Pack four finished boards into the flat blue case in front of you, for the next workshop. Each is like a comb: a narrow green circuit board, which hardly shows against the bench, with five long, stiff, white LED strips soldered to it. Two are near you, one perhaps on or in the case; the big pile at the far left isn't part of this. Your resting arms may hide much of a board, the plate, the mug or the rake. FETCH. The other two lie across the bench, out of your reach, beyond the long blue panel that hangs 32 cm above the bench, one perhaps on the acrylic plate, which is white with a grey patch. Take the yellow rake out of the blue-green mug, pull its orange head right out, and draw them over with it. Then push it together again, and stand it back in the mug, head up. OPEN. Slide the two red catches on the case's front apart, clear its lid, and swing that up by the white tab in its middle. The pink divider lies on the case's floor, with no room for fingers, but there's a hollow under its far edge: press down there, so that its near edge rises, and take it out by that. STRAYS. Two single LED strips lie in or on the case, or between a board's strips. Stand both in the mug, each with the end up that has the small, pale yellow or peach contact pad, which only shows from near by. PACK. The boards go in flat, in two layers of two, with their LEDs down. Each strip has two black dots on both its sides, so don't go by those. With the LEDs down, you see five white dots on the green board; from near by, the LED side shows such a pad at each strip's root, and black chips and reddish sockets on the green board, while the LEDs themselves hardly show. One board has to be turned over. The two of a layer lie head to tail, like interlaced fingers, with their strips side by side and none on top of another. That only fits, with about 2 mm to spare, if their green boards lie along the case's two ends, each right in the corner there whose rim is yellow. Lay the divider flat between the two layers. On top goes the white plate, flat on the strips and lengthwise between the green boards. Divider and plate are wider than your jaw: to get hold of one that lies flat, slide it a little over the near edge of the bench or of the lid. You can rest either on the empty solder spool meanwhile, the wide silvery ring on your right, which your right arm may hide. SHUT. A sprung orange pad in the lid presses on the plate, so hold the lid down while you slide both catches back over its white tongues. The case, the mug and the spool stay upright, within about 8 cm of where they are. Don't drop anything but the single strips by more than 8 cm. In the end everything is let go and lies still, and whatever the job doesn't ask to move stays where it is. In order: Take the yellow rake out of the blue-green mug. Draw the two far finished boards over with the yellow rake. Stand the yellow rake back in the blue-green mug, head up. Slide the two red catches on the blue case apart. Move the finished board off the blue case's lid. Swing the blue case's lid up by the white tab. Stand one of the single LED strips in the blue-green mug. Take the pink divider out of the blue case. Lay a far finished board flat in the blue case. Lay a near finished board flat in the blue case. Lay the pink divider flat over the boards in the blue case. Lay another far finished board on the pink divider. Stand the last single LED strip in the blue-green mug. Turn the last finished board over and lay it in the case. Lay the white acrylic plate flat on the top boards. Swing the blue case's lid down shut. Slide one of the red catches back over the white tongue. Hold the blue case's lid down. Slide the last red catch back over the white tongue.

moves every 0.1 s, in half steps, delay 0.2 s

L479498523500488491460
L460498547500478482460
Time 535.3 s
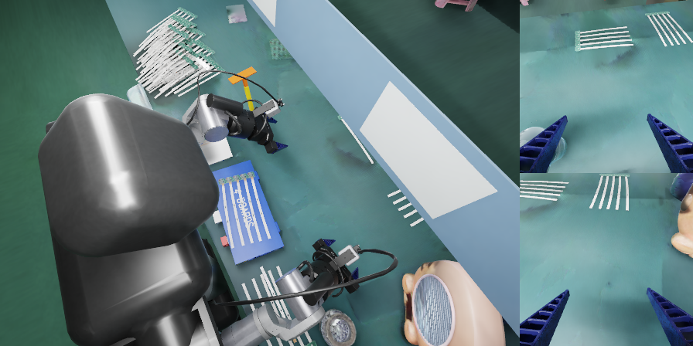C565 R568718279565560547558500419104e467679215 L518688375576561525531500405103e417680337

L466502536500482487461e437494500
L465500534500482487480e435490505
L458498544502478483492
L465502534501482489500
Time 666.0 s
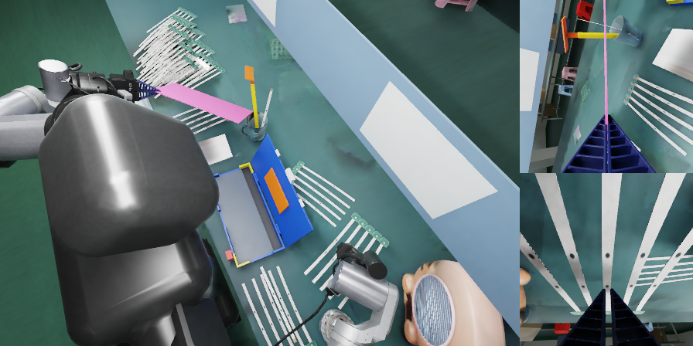C565 R572711280520592534426492566009e520648197 L412675411584545530475582449003e350615328

R456402525508468502491
R443412529507468499491
R435440530505472498491e504496502
R443460529505478496491e499508506
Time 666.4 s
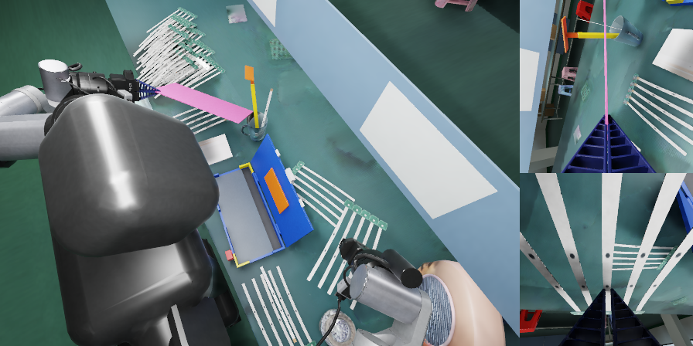C565 R564690284509591542413487547009e524639195 L412675411584545530475582449003e350615328

R438472529504478497491
R462482517504486497491
R461486519504488497491
R445486524504484497491
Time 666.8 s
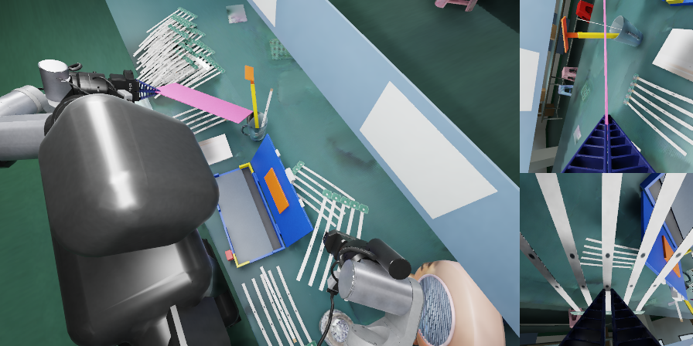C565 R552683289503589545406487533009e524639196 L412675411584545530475582449003e350615328

R432484528502480496491
R460488518502488496491
R460490518505488496491
R445490524505484496491
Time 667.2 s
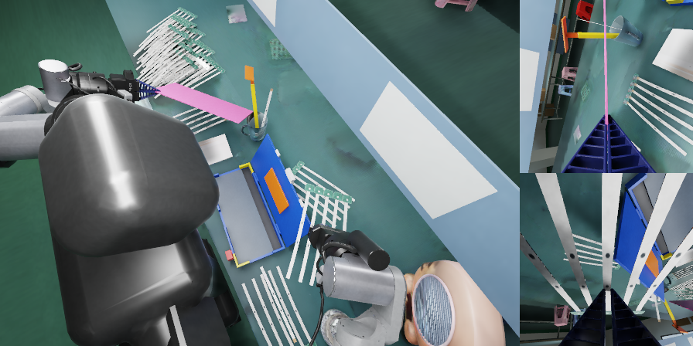C565 R542681294500589546403488523009e525640197 L412675411584545530475582449003e350615328

R431490530502482496491
R460492518502490496491
R460492518502488496491
R444492523503484495491
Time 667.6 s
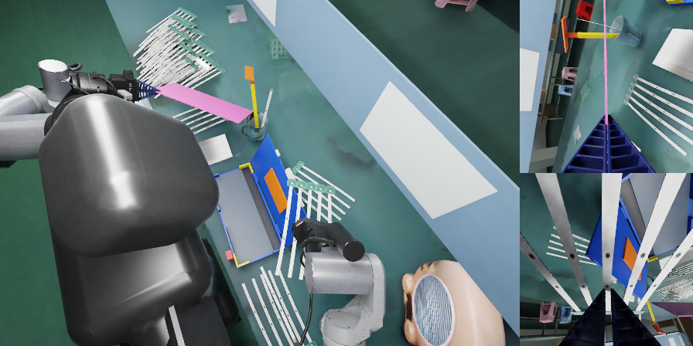C565 R531679298497588548401490513009e525642199 L412675411584545530475582449003e350615328

R431490530505480496491e503520533
R458494517502488496491e500516522
R460498518502488496491
R444500526503484495491
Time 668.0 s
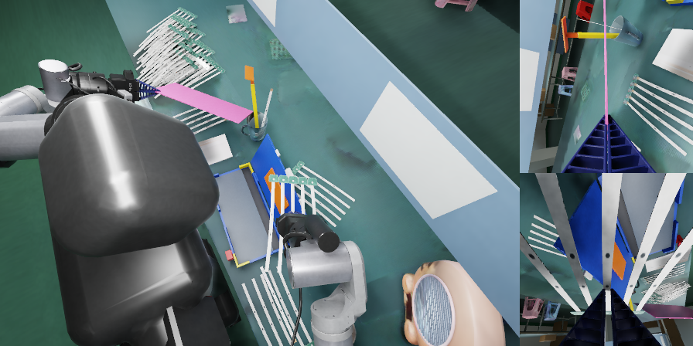C565 R521678302494587549400492503009e526644204 L412675411584545530475582449003e350615328

R431502530503480495491
R460500518502488496491
R461508519501490498491
R449518526500486496491
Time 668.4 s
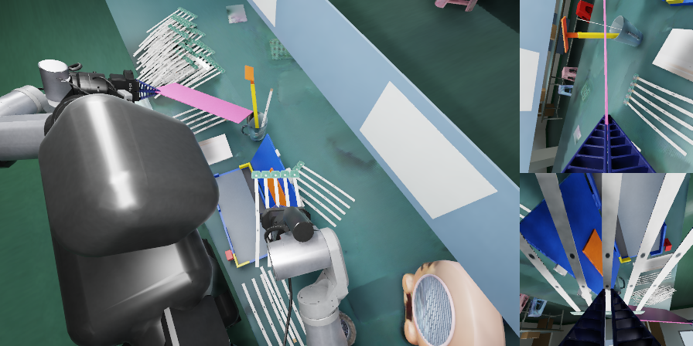C565 R510679307492587549400495492009e526647210 L412675411584545530475582449003e350615328

R435522530500482496491
R462512517501488498491
R469522518499490497491
R465538525497490496491
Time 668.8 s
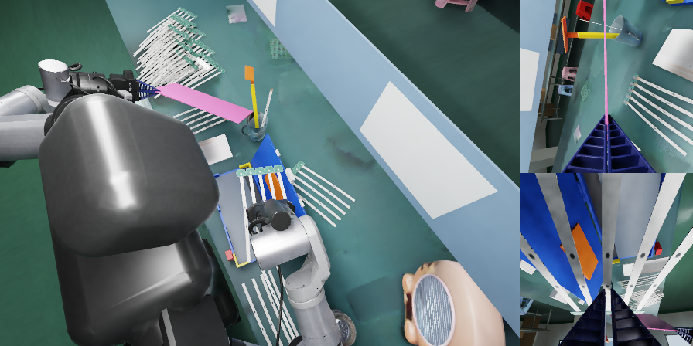C565 R501683312489587548401497483009e526650217 L412675411584545530475582449003e350615328

R452546527497486496491
R471528517499492497491
R477532515498494499491
R477548524496494498491
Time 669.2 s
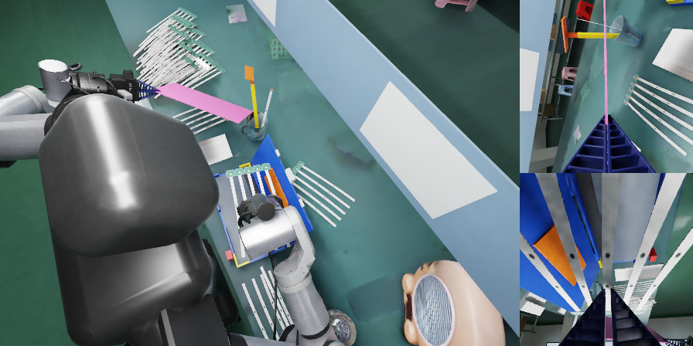C565 R493690316488588546403499476009e524654223 L412675411584545530475582449003e350615328

R467558526496492500491e471534530
R479534514498494499491e478524518
R483538516497496501491
R483552525496494498491
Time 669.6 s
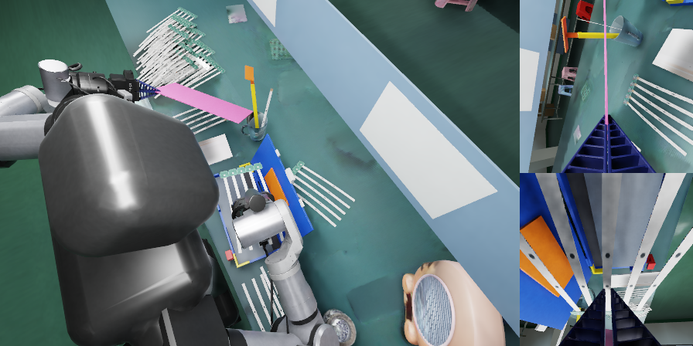C565 R488699321487589543404500471009e520659228 L412675411584545530475582449003e350615328

R476562526494494499491
R486536515
R486536518498496499491
R485548526499494497491
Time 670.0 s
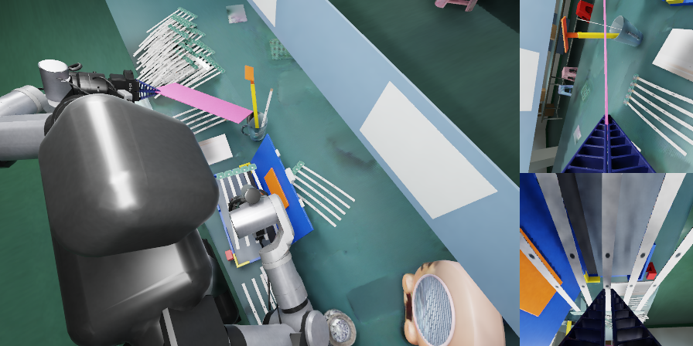C565 R485709325486590540405499468009e516662232 L412675411584545530475582449003e350615328

R481552524e471520521
R488538519498498499491e476516517
R491532513
R495528511500498500491
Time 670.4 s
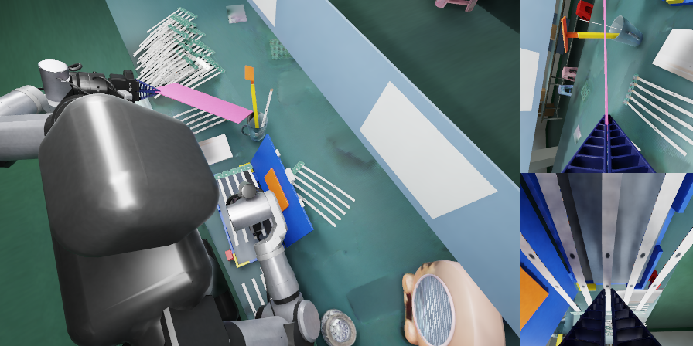C565 R482718330486591539406500465009e513665236 L412675411584545530475582449003e350615328

R495526506
R496518507
R497514505
R497512505500498500491
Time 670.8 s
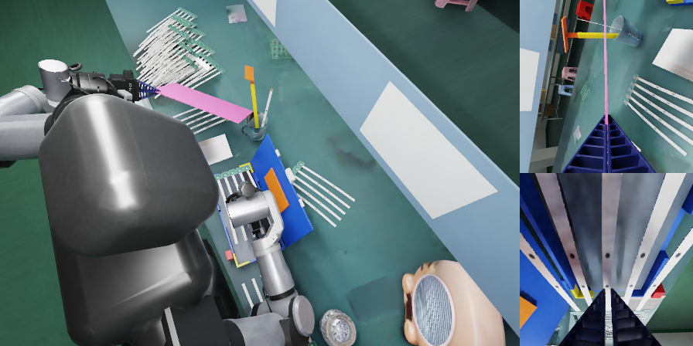C565 R480724332485591538407500464009e510666237 L412675411584545530475582449003e350615328

R497512505
R497510505
R497510505
R498508504e507492508
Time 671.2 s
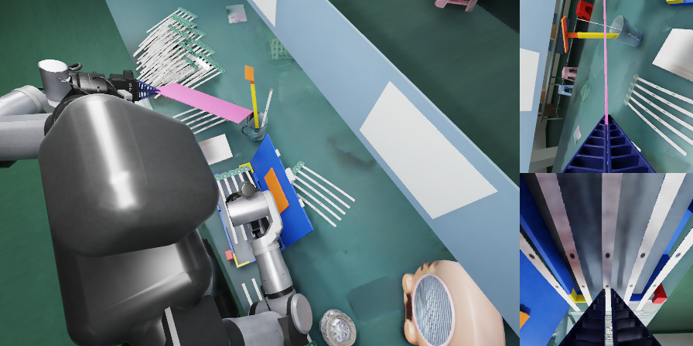C565 R480726332485591538407500463009e510667238 L412675411584545530475582449003e350615328

R498504504e510492507
R504500502
hold
R502496501
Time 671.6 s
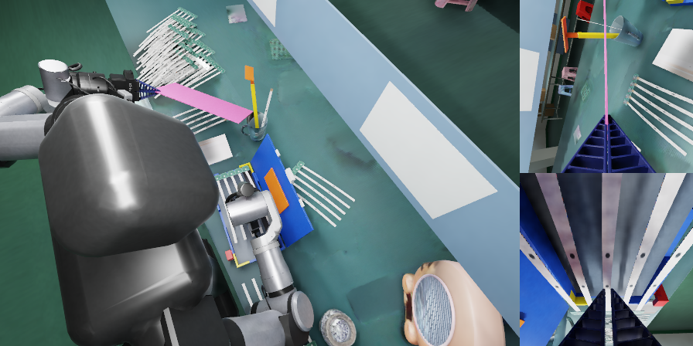C565 R479728333485591538407500463009e510666239 L412675411584545530475582449003e350615328

R502496501
R501498503
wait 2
R500516509500498500491
R499532515
R498528508
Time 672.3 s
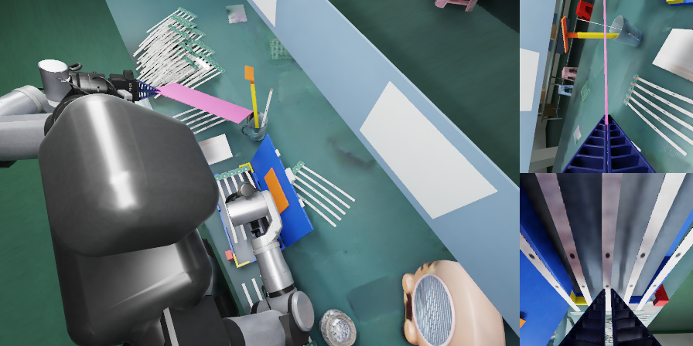C565 R479728333485591538407500463009e510666239 L412675411584545530475582449003e350615328

R499522502
R499524502
R498518499
R499516497
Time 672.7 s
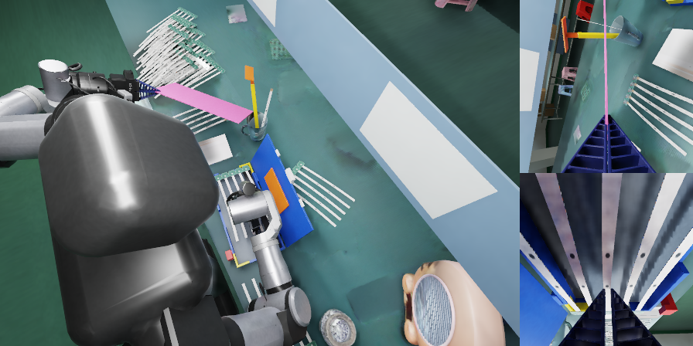C565 R479733335485591538407500462009e509667241 L412675411584545530475582449003e350615328

R500516500e506494505
R498518499e508494506
R503512499
R504508502
